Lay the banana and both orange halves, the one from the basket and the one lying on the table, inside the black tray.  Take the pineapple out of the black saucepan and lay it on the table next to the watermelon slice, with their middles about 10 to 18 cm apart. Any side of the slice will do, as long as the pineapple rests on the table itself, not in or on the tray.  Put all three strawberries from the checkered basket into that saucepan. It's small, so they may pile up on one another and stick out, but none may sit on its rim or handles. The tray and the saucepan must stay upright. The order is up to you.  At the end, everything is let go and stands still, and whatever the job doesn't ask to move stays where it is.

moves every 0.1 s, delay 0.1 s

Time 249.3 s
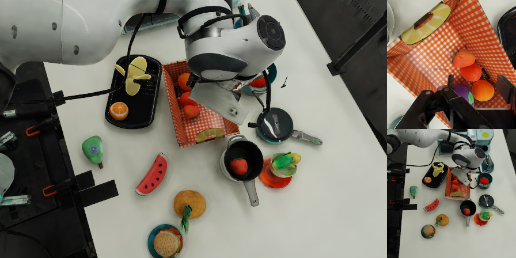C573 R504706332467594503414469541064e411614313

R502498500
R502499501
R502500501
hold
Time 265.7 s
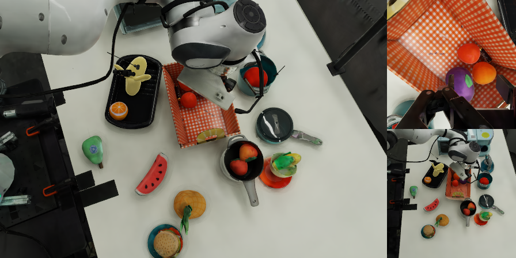C573 R504707342478597506416478550063e406607314

R493495498
R496497498
R498500498
R500502498
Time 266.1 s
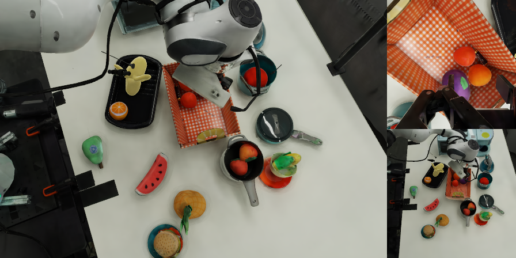C573 R501705342478597505417478551063e404605313

R502503499
R503502500
R504501501
R504501501
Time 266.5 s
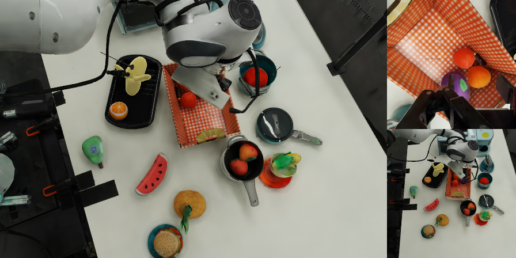C573 R501705342477597505417478551063e404605313

R504501501
R504501501
R504501501
R504501501
R504501501
R503501501
R503501501
R502502501
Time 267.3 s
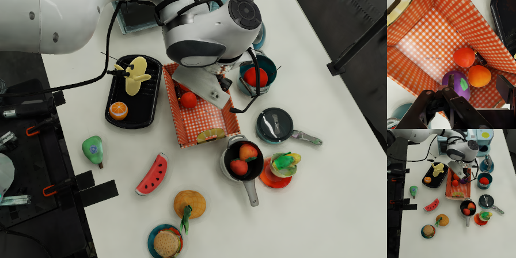C573 R501705342478597505417478551063e404605313

R502502500
R501502500
hold
hold
hold
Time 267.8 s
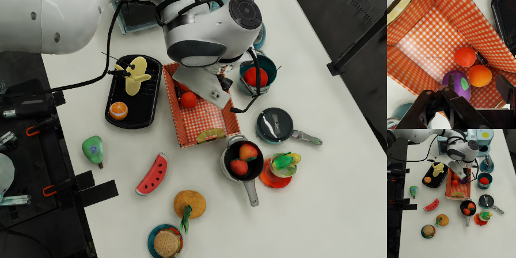C573 R502705342477597505417478551063e405606313

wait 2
R499509499
R499519499
R494533500
R489544501
R487540501
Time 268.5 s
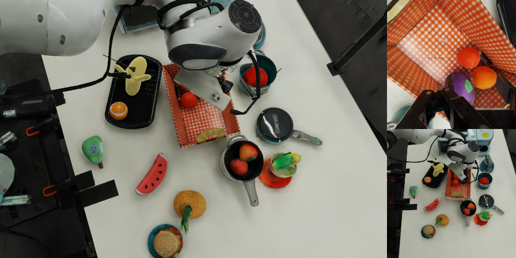C573 R502710342478597504417479551063e406607314

R484541502
R484539503
R483536504
R484534504
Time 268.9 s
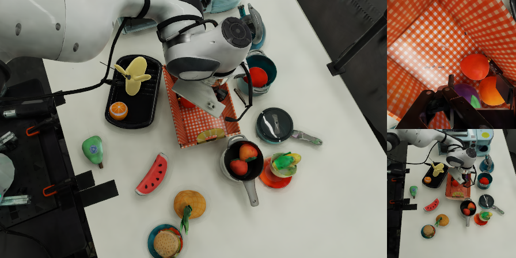C573 R499725342478597503417479551063e407610315

R484531504
R485528503
R487521503
R489514503
